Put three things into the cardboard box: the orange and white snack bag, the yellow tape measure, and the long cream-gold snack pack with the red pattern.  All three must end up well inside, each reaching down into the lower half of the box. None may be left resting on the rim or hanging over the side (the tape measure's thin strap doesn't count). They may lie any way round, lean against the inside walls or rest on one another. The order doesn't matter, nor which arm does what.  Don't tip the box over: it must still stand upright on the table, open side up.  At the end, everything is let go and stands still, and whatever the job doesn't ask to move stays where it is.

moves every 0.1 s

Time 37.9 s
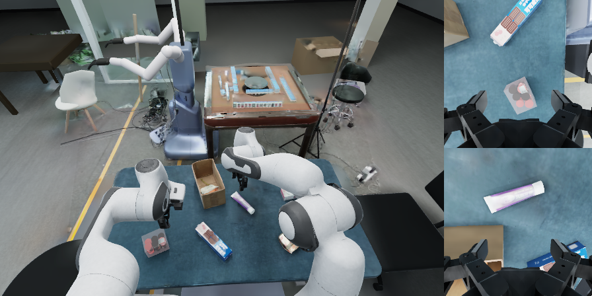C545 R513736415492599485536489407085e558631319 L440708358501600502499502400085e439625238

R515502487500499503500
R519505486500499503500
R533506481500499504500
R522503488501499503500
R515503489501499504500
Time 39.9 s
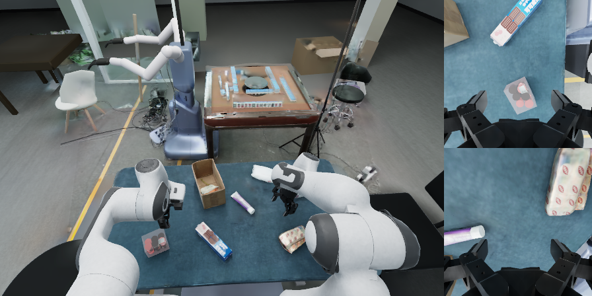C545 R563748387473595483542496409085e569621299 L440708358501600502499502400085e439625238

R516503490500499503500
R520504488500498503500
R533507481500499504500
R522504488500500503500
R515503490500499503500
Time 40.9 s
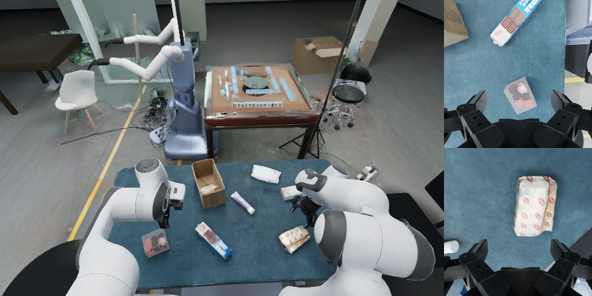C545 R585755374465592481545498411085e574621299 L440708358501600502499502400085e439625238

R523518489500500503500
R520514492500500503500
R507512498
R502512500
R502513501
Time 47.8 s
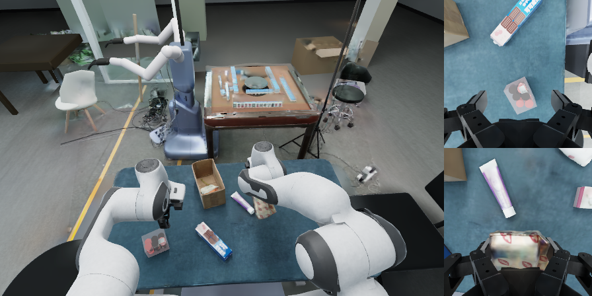C545 R536732401506600503595494531068e560620294 L440708358501600502499502400085e439625238

R475485516506483501490
R474485517507482502490
R474485516506482502490
R473485516506482503490
R472485516505482503490
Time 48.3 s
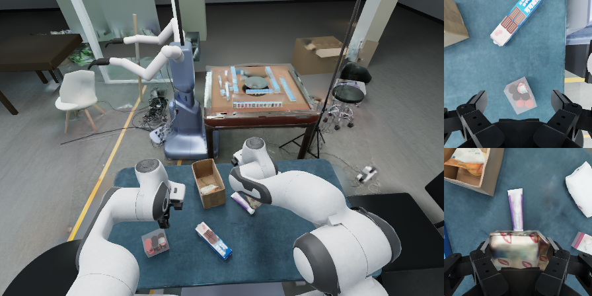C545 R522724409498599515580492560068e559620295 L440708358501600502499502400085e439625238

R473485516505482503490
R473485517505482504490
R472484517505482505490
R472485516505482505490
R472486516504483505490
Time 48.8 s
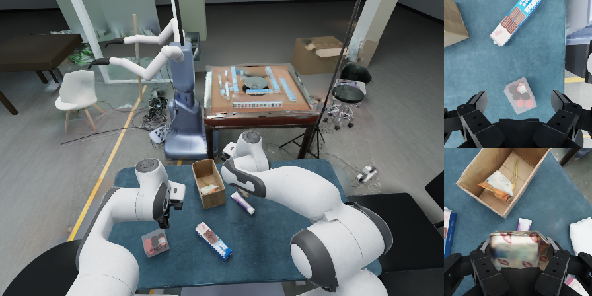C545 R507717417485597521556491582068e558621299 L440708358501600502499502400085e439625238

R471488517504482505490
R471489517503482505490
R471490517503482506490
R471491517503482506490
R471492517502482506490
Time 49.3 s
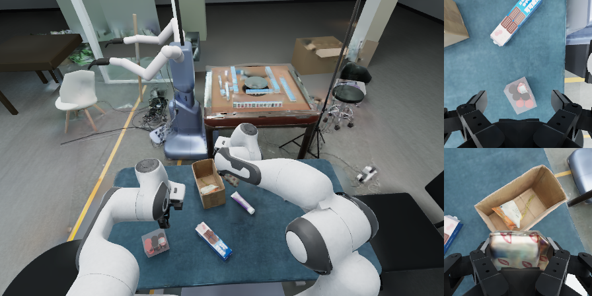C545 R492712425468593519526490596068e557625308 L440708358501600502499502400085e439625238

R471493517501482506490
R470493517501481507490
R470495518501481507490
R469497517501482507490
R469498517500482507490
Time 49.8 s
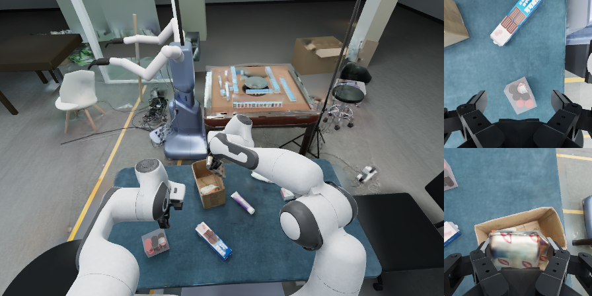C545 R475711433453588507494489599068e557634323 L440708358501600502499502400085e439625238

R471498516500483506490
R482498512499489504490
R485498510499492502490
R485498507500491502490
R483498509500490503490
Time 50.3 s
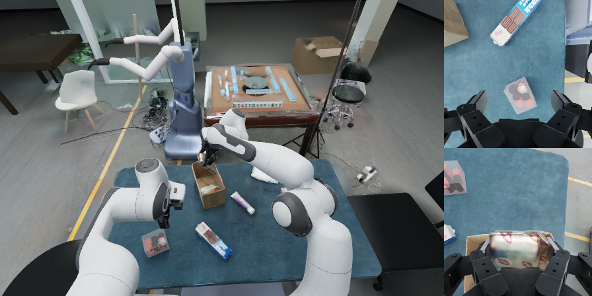C545 R465711437446584495474489596068e555645334 L440708358501600502499502400085e439625238

R488500509499492503490
R495498505499496501490
R495497504500497501490
R493498502500497501490
R492499504500496501490
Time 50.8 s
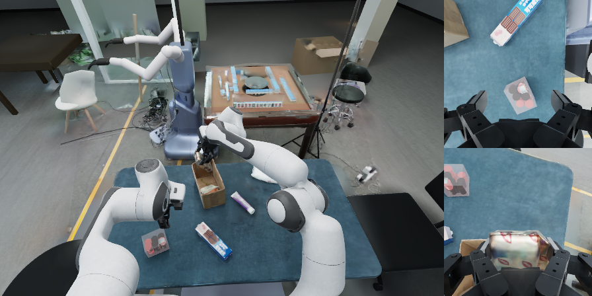C545 R461712440444582490467489594068e553653340 L440708358501600502499502400085e439625238

R494499505500496501490
R494498504500496501490
R494498504500496501490
R496499503
R498498501
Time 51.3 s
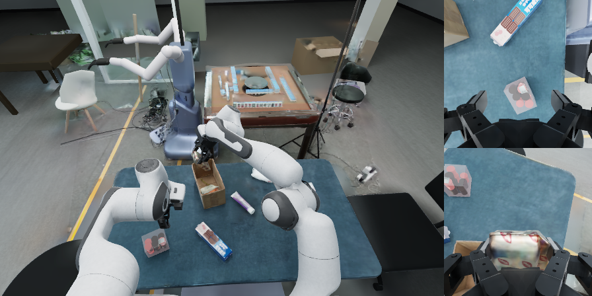C545 R458712441443581487462488592068e550659343 L440708358501600502499502400085e439625238

R500498500
R501498499
R501498499
R501498499
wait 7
R501511501
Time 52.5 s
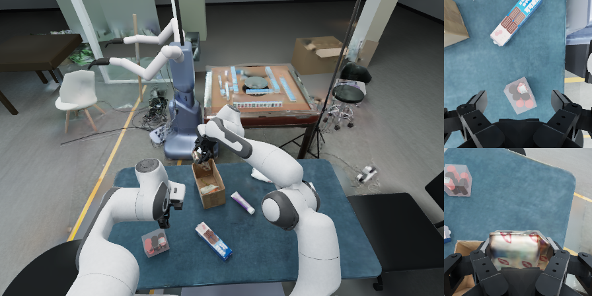C545 R459712441444582487462489592068e550659343 L440708358501600502499502400085e439625238

R501521502
R502533503
R502536503
R501523502
R501523503
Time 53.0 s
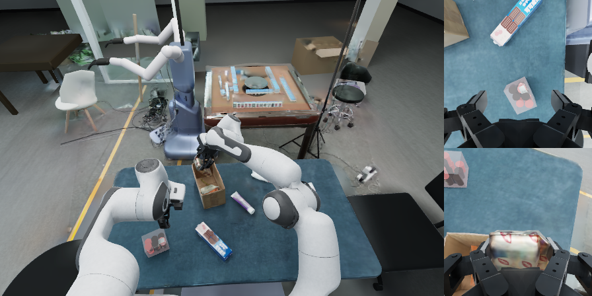C545 R460726442444582486462489592068e551661345 L440708358501600502499502400085e439625238

R503527504
R503528504
R503529504
R503526504
R503524503
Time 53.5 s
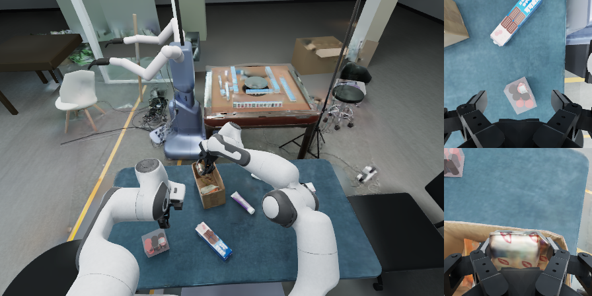C545 R461738443444582486462489592068e552666347 L440708358501600502499502400085e439625238

R503526504
R502521503
R501522502
R500515502
R500510502
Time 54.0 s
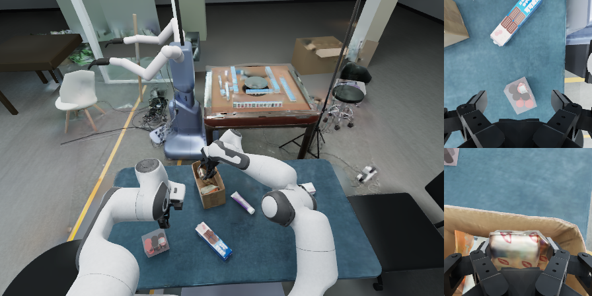C545 R462750444444581487462489592068e552671349 L440708358501600502499502400085e439625238

R500508501
R500512501
R500512501
R500508501
R499506501
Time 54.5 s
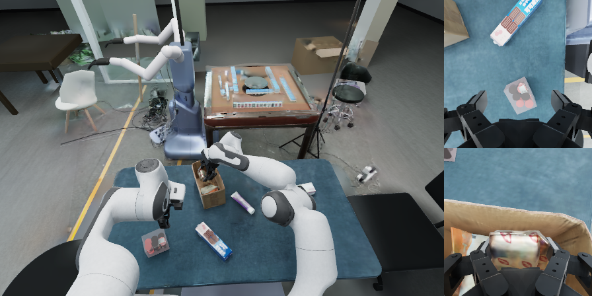C545 R462754444444581486462489592068e552673350 L440708358501600502499502400085e439625238

R499508501
R499509502
R500506502
R500503501500500500514
R500502501500499500514
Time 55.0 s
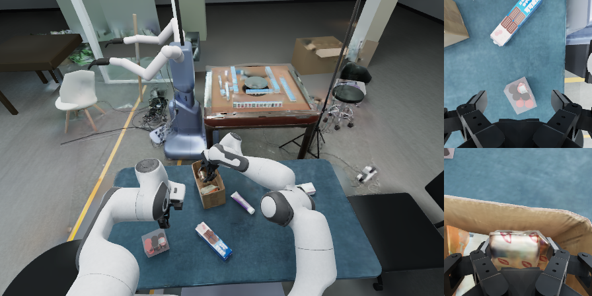C545 R462757444443581487462489592071e552674350 L440708358501600502499502400085e439625238

R500502501500499500514
R500502501500500500508
hold
hold
hold
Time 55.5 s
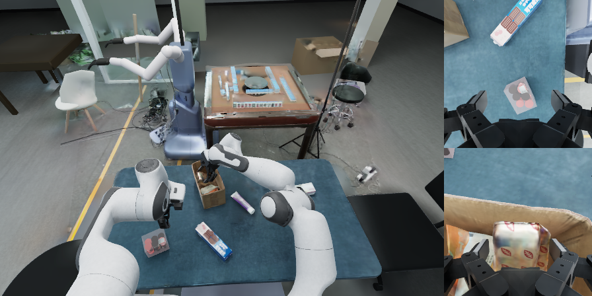C545 R462757444444581486461489592081e552674350 L440708358501600502499502400085e439625238

hold
R503489501
R507477501
R510460501
R510453499
R505451499
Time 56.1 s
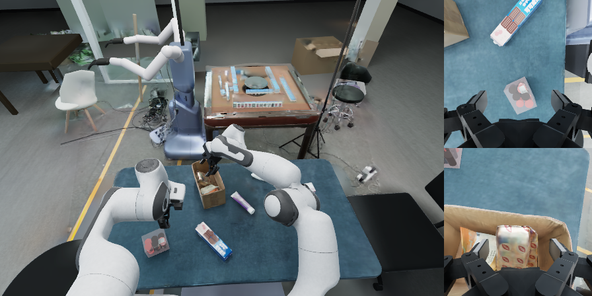C545 R466741445444582487462488592081e554668348 L440708358501600502499502400085e439625238

R501450499
R499457499
R500464499
R501484499
R501496499
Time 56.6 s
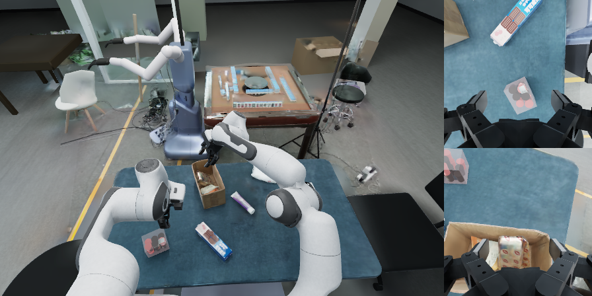C545 R465723445443581487462488592081e554663346 L440708358501600502499502400085e439625238

R500503499
hold
hold
hold
hold
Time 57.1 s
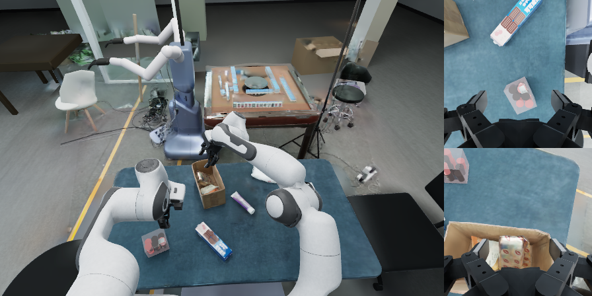C545 R465724445443581487462488592081e554663346 L440708358501600502499502400085e439625238

hold
hold
hold
hold
hold
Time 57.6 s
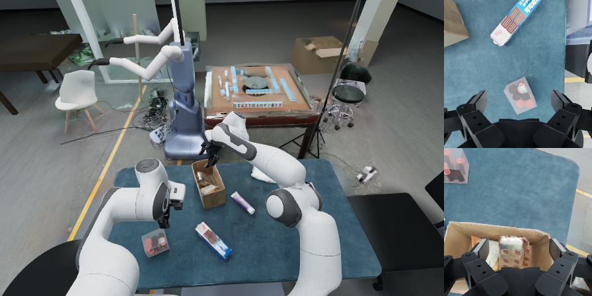C545 R465724445443581487462488592081e554663346 L440708358501600502499502400085e439625238

hold
hold
hold
hold
hold
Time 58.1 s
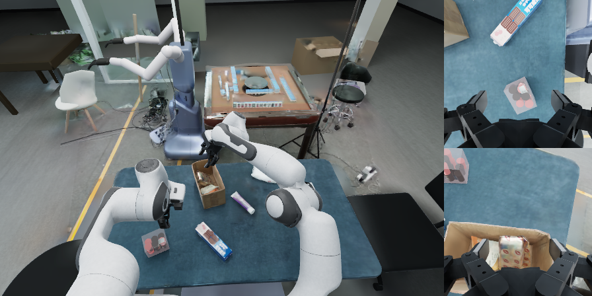C545 R465724445443581487462488592081e554663346 L440708358501600502499502400085e439625238

done
